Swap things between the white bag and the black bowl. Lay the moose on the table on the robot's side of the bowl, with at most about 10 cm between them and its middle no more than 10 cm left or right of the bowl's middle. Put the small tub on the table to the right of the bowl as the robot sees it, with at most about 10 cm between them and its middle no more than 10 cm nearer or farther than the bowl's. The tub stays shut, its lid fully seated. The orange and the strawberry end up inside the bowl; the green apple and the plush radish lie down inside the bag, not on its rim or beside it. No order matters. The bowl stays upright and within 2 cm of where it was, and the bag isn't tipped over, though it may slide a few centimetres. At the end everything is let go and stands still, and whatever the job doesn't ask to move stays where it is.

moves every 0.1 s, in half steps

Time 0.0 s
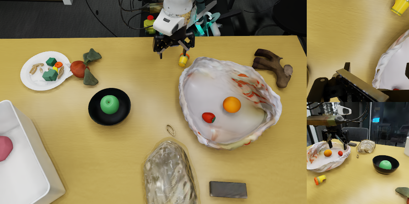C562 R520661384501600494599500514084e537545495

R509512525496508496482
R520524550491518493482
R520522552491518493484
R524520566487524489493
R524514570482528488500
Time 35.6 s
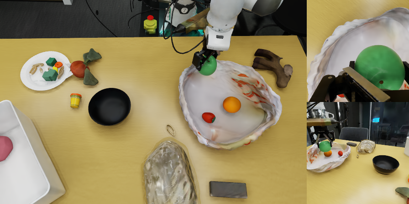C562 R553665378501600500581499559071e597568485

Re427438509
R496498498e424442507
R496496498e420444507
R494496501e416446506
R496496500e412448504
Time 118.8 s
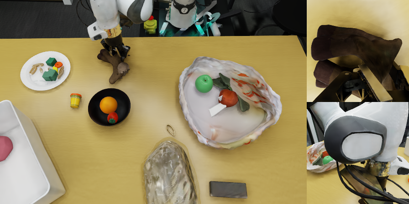C562 R461696413504600502591497458036e519552473

R473498477497494508490
R473498477497494508490
R473498477497494508490
R478500480497496506490
R486502486498496504490
R493502491
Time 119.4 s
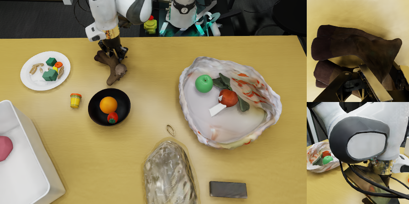C562 R458696410501600501592500460036e519552472

R498500496
hold
hold
hold
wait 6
R504502502500500500528
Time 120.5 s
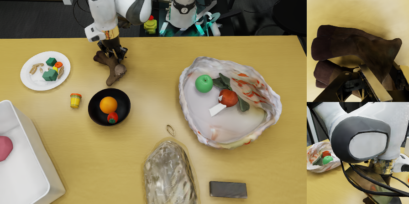C562 R458696410500600500592500460036e518552472

R504502502500500500528
R504502502500500500528
R502500502500502500521
R500496502500502500513
R498494502498502502505
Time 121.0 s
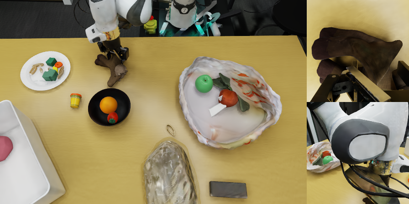C562 R458697410501600501592500461064e518553472

R498494502
R498494502
R500494504
R500494504
R500494504
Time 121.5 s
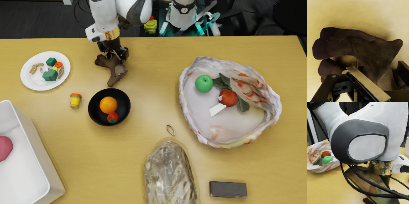C562 R458697409500600500592500460063e518552472

R500494504
R500494502
R500452502
R500412502
R502376504502500498521
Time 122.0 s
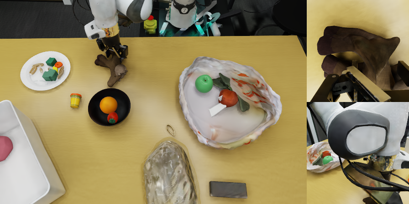C562 R458691410499600499592501460064e521551475

R504354504502500498521
R504362502502500498519
R504380500502500498510
R506416499
R505444495
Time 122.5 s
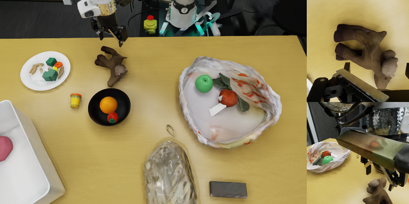C562 R458668411498600499591502459084e532546486

R503472494
R503488492503498494500
R501496490503498494500
R501498490501498494500
R501498488
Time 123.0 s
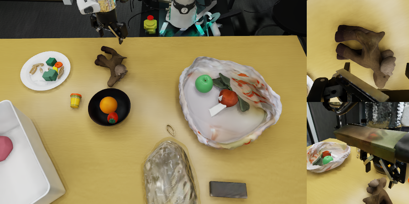C562 R458666411498600500591502459084e534546488

R501498488
R501500488
R499502488
R499506490
R499506494
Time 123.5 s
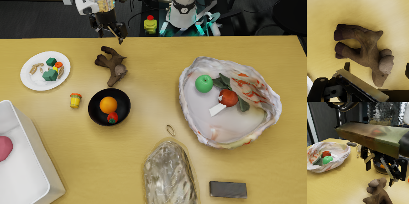C562 R458665410500600500592500460084e533546487

R500506498
hold
hold
hold
hold
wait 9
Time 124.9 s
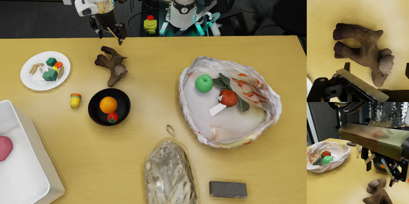C562 R458666410500600500592500460084e532546486

hold
hold
hold
hold
hold
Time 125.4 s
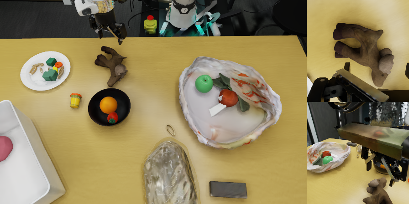C562 R458666410500600500592500460084e532546486

hold
hold
hold
hold
hold
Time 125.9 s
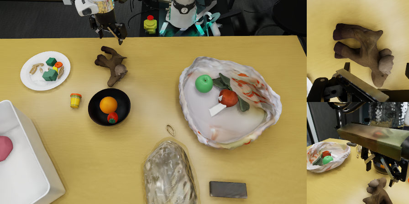C562 R458666410500600500592500460084e532546486

done
